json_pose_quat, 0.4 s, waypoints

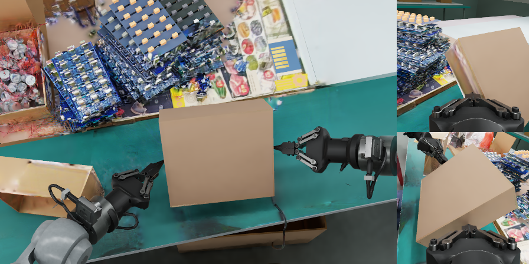R 482 -191 108, 37 75 -55, 93 -28 23, 0. L 497 47 109, 57 -70 -44, -73 -68 13, 0. Camera 176 33 1202, 32 -6 -94, -20 -98 0
{"right": {"position": [0.482, -0.191, 0.108], "rotation": [0.193, -0.672, -0.567, -0.436], "gripper": 0.000}, "left": {"position": [0.497, 0.047, 0.109], "rotation": [0.261, 0.790, -0.306, 0.462], "gripper": 0.000}}

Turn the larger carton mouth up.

{"right": {"position": [0.479, -0.184, 0.112], "rotation": [0.047, -0.445, -0.754, -0.482]}, "left": {"position": [0.493, 0.042, 0.113], "rotation": [0.070, 0.610, -0.583, 0.532]}}
